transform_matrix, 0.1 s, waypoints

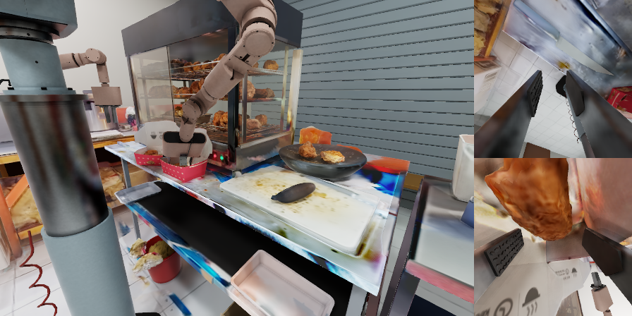R 367 -5 49, 23 65 -72, -89 44 11, 82. L 314 578 179, 0 1 -100, 58 -81 -1, 32. Camera -74 -723 335, 71 63 -31, 67 -75 0
right matrix: -0.391 -0.891 0.229 0.367 -0.619 0.439 0.651 -0.005 -0.681 0.113 -0.723 0.049; gripper: 0.082
left matrix: 0.813 0.582 -0.001 0.314 0.582 -0.813 0.006 0.578 0.002 -0.005 -1.000 0.179; gripper: 0.032

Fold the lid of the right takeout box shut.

right matrix: -0.391 -0.891 0.231 0.359 -0.629 0.442 0.640 -0.030 -0.672 0.105 -0.733 0.123
left matrix: 0.807 0.585 -0.080 0.327 0.586 -0.811 -0.012 0.481 -0.072 -0.037 -0.997 0.211; gripper: 0.031
